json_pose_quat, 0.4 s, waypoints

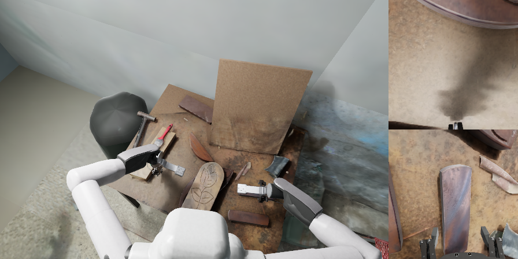R 343 -319 79, 25 -1 -97, 97 -7 25, 70. L 433 215 28, 8 -2 -100, -95 29 -8, 7. Camera 18 25 1260, 49 1 -87, 7 -100 2
{"right": {"position": [0.343, -0.319, 0.079], "rotation": [0.090, 0.726, 0.677, 0.086], "gripper": 0.070}, "left": {"position": [0.433, 0.215, 0.028], "rotation": [0.023, -0.597, 0.802, -0.032], "gripper": 0.007}}

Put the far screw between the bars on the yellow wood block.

{"right": {"position": [0.343, -0.318, 0.078], "rotation": [0.090, 0.725, 0.677, 0.086]}, "left": {"position": [0.433, 0.215, 0.062], "rotation": [0.026, -0.597, 0.801, -0.035], "gripper": 0.000}}
